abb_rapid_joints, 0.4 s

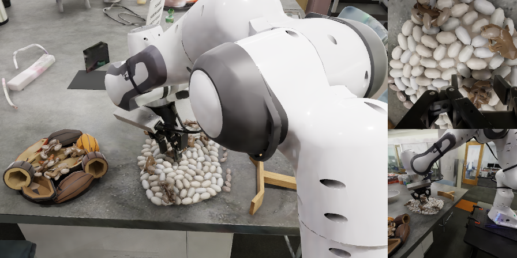R joints 27 26 -1 -103 -5 119 68, 545 253 59, -13 -14 -98, 63 75 -19, 53. Camera -124 199 717, 76 -1 -65, 0 -100 1
MoveAbsJ [27.2,26.0,-0.9,-103.3,-5.1,119.2,68.2], vmax, fine, tool0;
g_MoveTo 52.6;

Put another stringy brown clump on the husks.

MoveAbsJ [27.3,27.4,-1.0,-102.2,-5.2,119.4,68.3], vmax, fine, tool0;
g_MoveTo 53.2;
